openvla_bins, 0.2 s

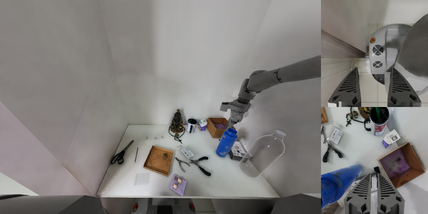R 489 166 683, -1 84 54, 53 -46 72, 20. L -198 770 513, 0 76 65, 100 0 0, 119. Base. Camera 631, 0 -87 -50

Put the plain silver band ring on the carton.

154 139 118 122 139 131 35 128 128 128 128 128 128 253 128 128 128
